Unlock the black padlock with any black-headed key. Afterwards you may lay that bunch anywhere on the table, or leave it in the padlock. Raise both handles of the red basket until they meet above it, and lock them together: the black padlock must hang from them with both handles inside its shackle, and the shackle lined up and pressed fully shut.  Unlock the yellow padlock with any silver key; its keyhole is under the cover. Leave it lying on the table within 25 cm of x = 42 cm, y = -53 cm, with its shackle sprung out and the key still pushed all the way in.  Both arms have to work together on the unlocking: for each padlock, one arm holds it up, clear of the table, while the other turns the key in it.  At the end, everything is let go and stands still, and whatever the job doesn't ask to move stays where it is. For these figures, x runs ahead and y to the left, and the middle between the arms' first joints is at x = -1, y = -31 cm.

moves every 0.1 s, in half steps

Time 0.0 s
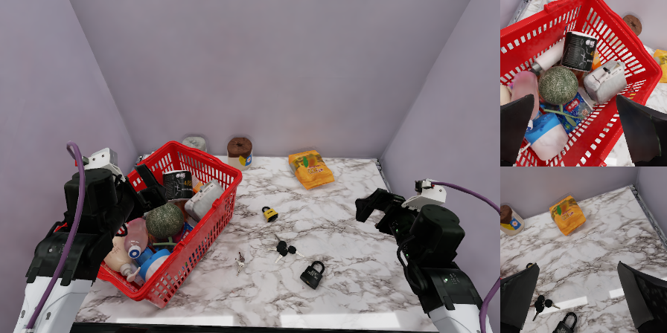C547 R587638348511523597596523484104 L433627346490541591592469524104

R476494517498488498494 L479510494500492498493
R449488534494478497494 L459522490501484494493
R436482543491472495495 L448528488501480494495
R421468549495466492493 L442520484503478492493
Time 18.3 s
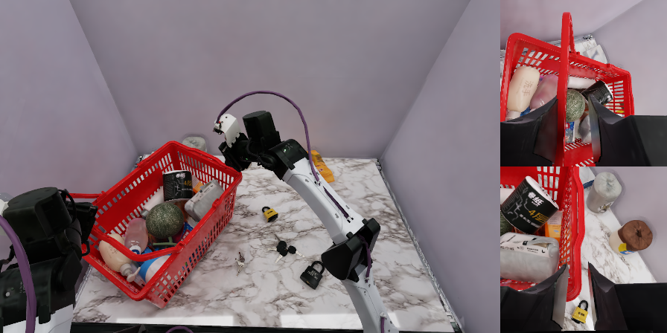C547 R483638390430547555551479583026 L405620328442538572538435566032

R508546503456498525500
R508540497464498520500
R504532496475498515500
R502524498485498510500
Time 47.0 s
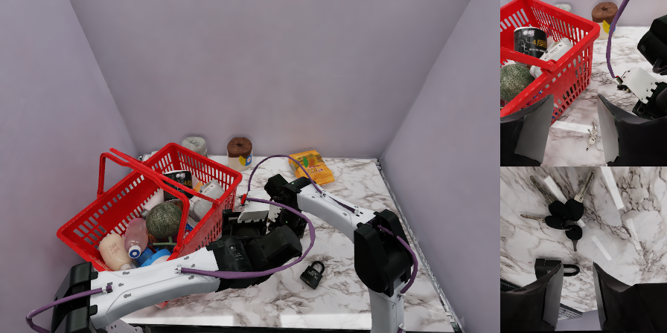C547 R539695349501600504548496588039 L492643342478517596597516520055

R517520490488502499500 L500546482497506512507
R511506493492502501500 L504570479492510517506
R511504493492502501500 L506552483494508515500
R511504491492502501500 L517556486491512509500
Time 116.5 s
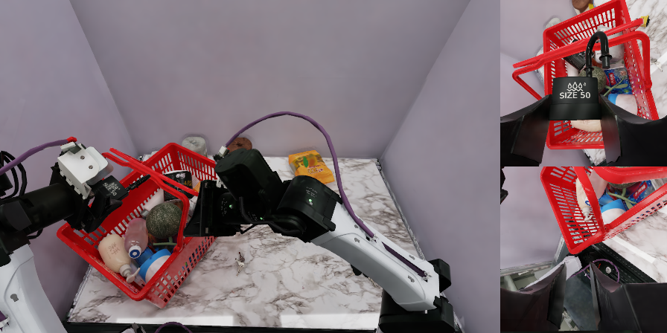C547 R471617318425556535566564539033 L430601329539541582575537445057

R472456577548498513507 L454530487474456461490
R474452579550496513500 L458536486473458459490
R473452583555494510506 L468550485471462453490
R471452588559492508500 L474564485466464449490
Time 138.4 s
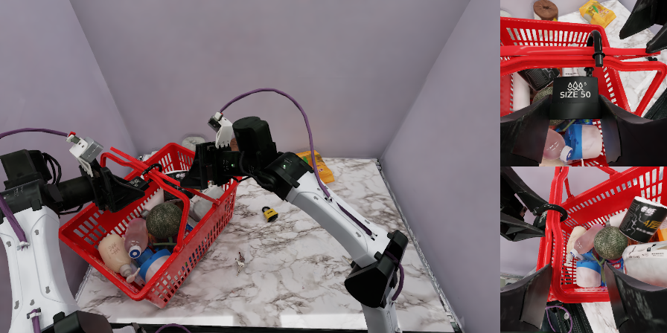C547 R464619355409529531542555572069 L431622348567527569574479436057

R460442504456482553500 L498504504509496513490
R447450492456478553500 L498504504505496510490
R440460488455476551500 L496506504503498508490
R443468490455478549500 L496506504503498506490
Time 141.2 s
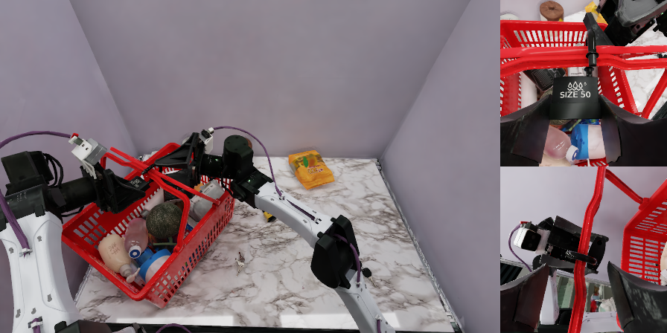C547 R444617358401487508489598515078 L430622349565528571576484437057

R501508506
R501508506
R501508506
R500506504
R500506504
R500506504
R500504504
R492506503493502495500
R484506504489504491500
R484504504489504493500
R482502504487504493496
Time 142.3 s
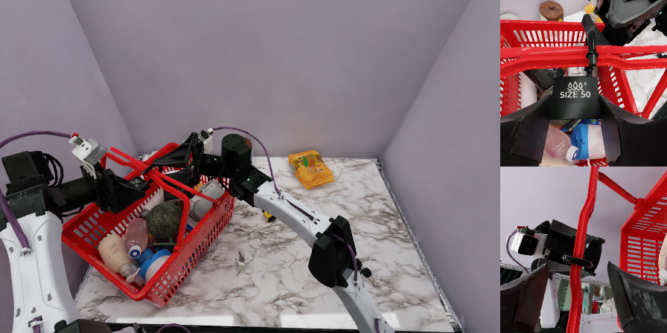C547 R443618359401491509492599512077 L431622349565528571576484437057

R480502500487504491500
R478500498487504491500
R475502497485504492500
R475504497485504492500
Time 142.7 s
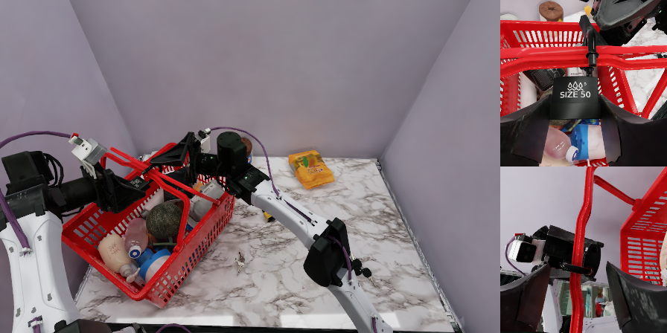C547 R441618360401494511495600508074 L431622349565528571576484437057

R478504498483506492500
R484506498487504491500
R490506497489504493500
R494502497494502497500
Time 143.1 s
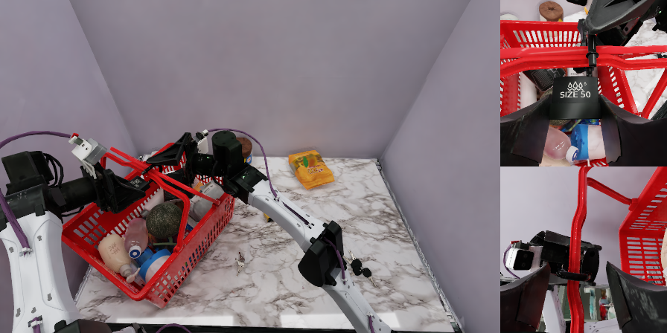C547 R439619360401498512498600504074 L431622349565528571576484437057

R496498496
R495494494
R495494494
R495492494
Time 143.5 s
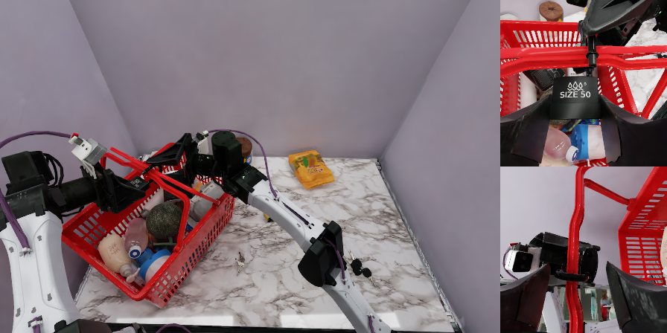C547 R439619360401499513499600502074 L431622349565528571576484437057

R495494494
R498494496
hold
hold
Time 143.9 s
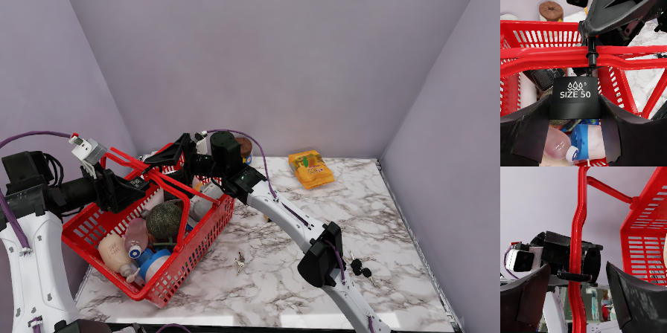C547 R438618359401498513499600502074 L431622349565528571576484437057

hold
hold
R500498502500500500486
R502496502500500500486
R502496500500500500460
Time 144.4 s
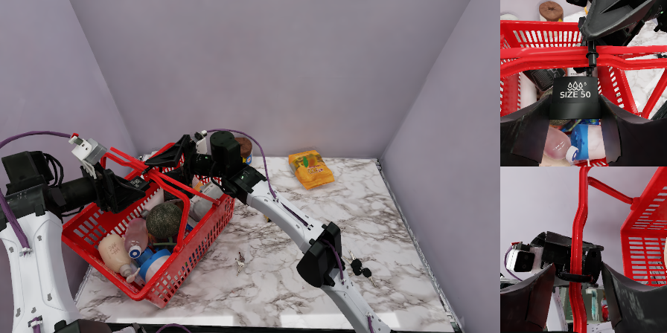C547 R438618359401498513498600502057 L431622349565528571576484437057

R502500500500500498469
R502500500500500498478
R502504500500500498490
R502506500500500498490
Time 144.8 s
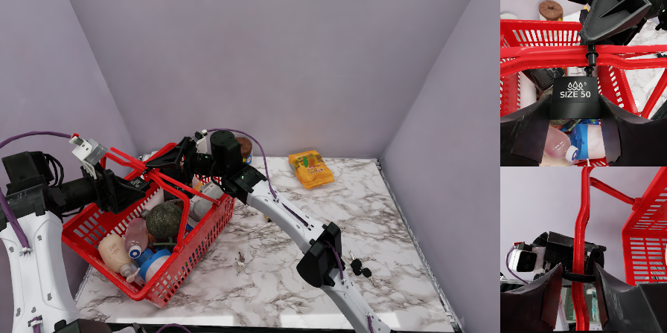C547 R438617359401498513498600502041 L431622349565528571576484437057

R502504500500500498490
R500506500
R500504500
R500506500
R500504500
R500504500
R500504500
R500504500
R500504500
R500504500
R500504500
R500504500
R500504500
R500504500
R502504500 L500496500509498513490
R500504500 L500492500519496524490
R500504500 L498490500528494535490
L498484500535492544490
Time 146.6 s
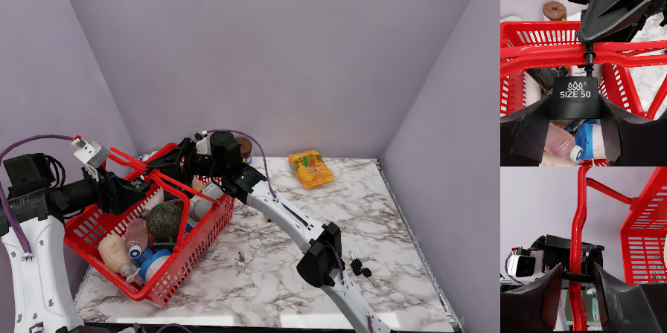C547 R438618360401499513499600501041 L431623349562528573577493437057

L498482500537492548490
L498480500537492548490
L498482500537492548490
L498482502537492548490
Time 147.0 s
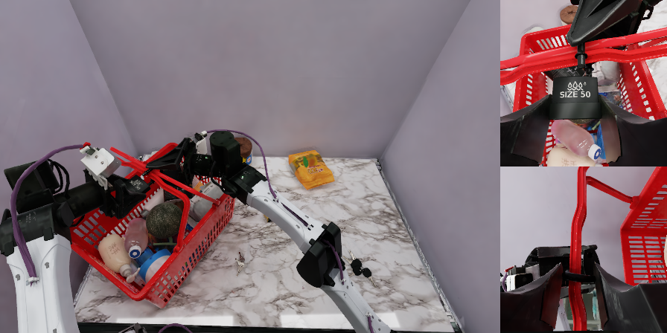C547 R438618359401499513499600501041 L431622348555529579578517440057

L498482502537492548490
R502496502 L498480502537492548490
R502494502 L498480502539492548490
R502494502 L498480502539490548490
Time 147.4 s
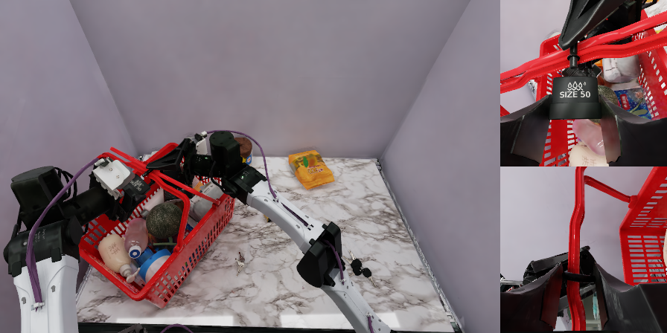C547 R438619359401500512500600500041 L431621348547526584574541446057

R500494502 L498478502540490550490
R502492502 L498476502540490550490
R502492502 L498478502539492548490
R502492502 L498478502539492548490
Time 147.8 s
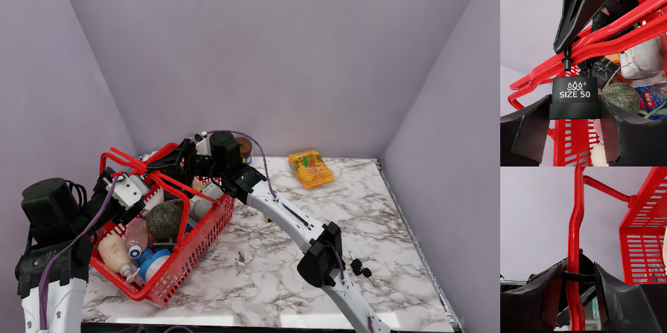C547 R438619359401500512500600501041 L432620347539522589564563456057

R500492502 L498478502540492550490
R500492502 L498478502540492550490
R500492502 L498478502540492550490
R500492502 L498478502540492550490
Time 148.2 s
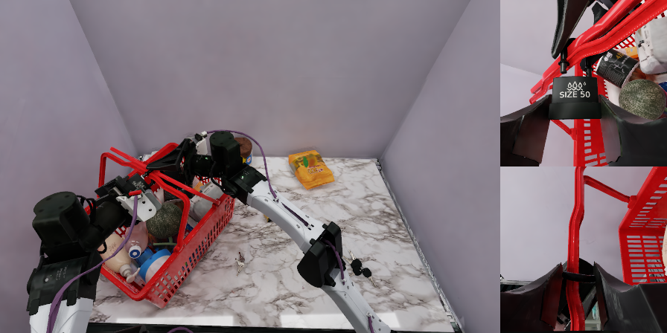C547 R438619359401500513500600501041 L433620347534515593551580469057

R500492502 L498478502540490550490
R500492502 L498480502540490550490
R500492500 L498480500540490550490
R500492500 L500480500540490550490
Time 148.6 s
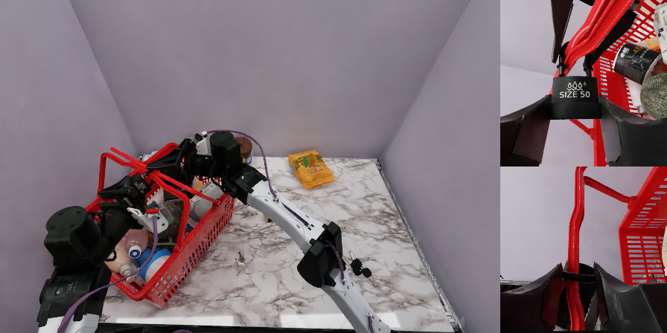C547 R438619359401500513500600501041 L433619346530507595533593483057

R500492500 L498480502530492537490
R500492500 L496482502523492526490
R500492500 L496482504514494517490
L494486505511494513490
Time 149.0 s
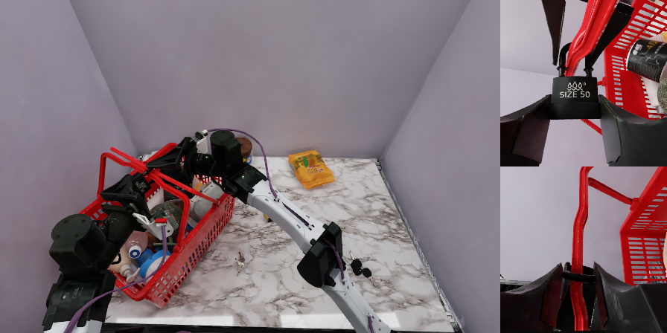C547 R438618360401499514499600503041 L434618346529501596523597492057

L494492503507494509490
R498506498 L492496503505494508490
R498508498 L492496503505494506490
R498508498 L492498503504494504490
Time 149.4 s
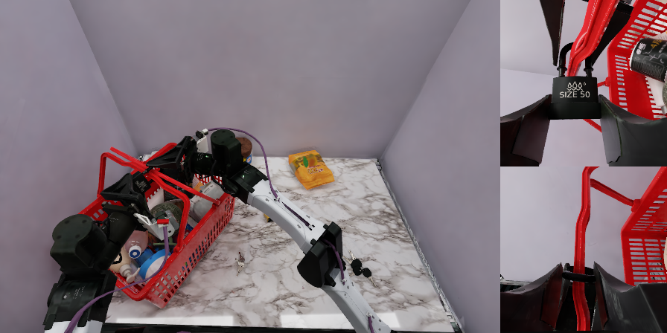C547 R438617360401498514499600503041 L434617346528500596520598494057

R498508496 L492498503
R498508496 L492498501
R498508496 L492498501
R498508496 L494498501
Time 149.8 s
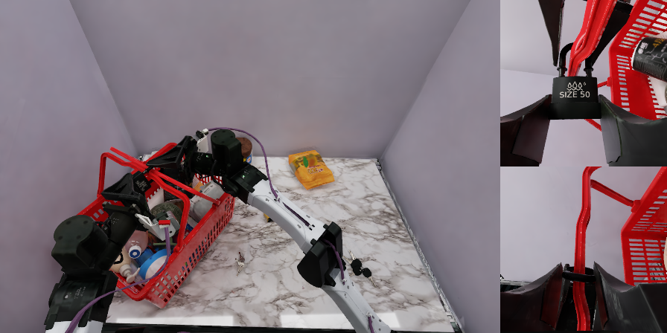C547 R438617360401498514498600503041 L434617346528500596519598495057

R498508496 L494498501
R498508496 L494498501
R498508496 L494498501
R498508498 L496498500
R498508498 L496498500
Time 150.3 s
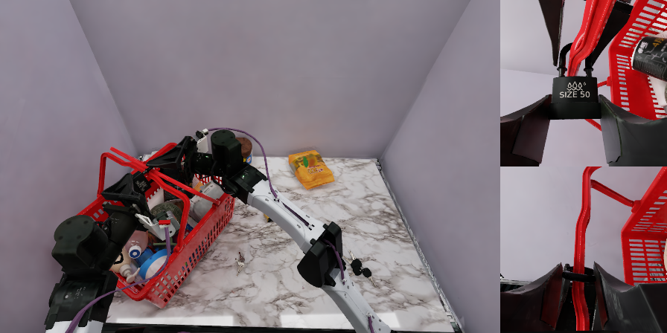C547 R438617360401497514498600504041 L434617346528500596519598495057

R498506498 L496498500
R500506498 L496496500
R498506498 L496498500
R498506498 L496496500
R500506498 L496496500
R500506498 L496496500
R500506498 L496498500
R498506498 L496496500
R500506498 L498496500
R500506498
R500504498 L498496500
R500504498 L498496498
R497504494 L498496500
R493504491 L498494502
R491504489 L500494504
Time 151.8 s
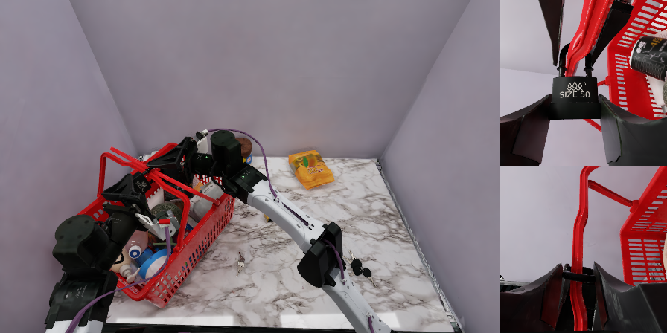C547 R438618360401498515499600503041 L434618346527501596520598494057

R490502485 L502492504
R488500481 L502490504
R485500477 L504488502
R485496473 L506482501506502501490
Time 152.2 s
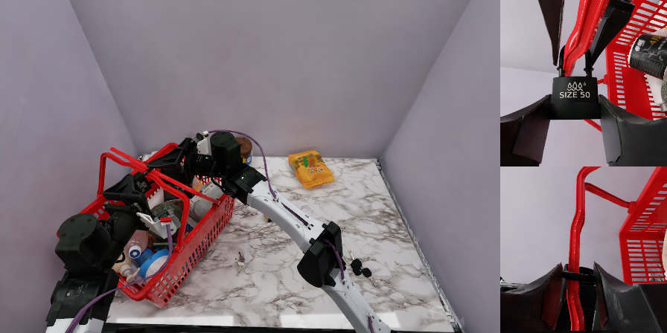C547 R438619361401498515499600502041 L434619347525502597520598493057

R482494468 L508484503506504501490
R480496464 L511484505506504501490
R480496462 L512480503506506501490
R479496458 L516480502506506501490
